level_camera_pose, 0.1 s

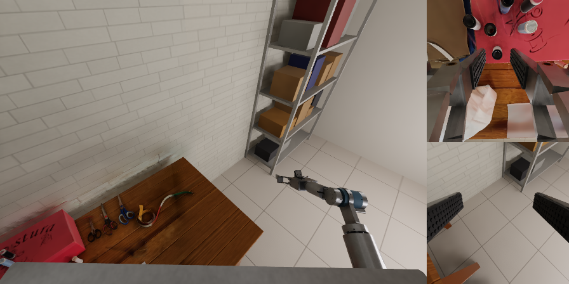R 392 745 574, -2 67 75, 100 1 2, 93. L -809 748 130, 1 100 0, 74 -1 67, 36. Base. Camera 941, 1 66 75, 100 -1 0
R598686393498567575600501502093 L298687282501600500574499567036 B500500500

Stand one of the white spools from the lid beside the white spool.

R598686393498567574600501502093 L298690282501600501574499567037
